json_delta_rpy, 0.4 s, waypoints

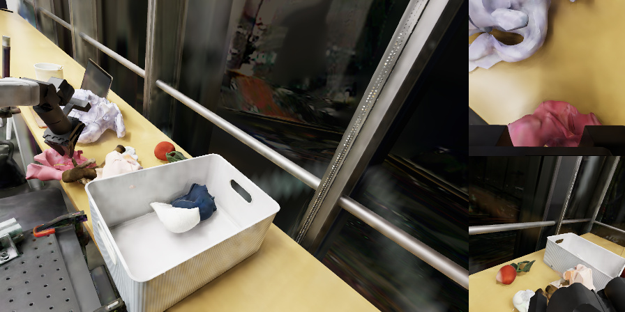R 361 447 44, 34 35 -87, 71 -70 -1, 25. Camera 281 -387 560, 62 62 -49, 77 -60 22

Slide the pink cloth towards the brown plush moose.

{"arm": {"position": {"x": 32.7, "y": 2.5, "z": -6.3}, "rotation": {"roll": 3.2, "pitch": -3.1, "yaw": -1.1}, "grip": 0.33}}
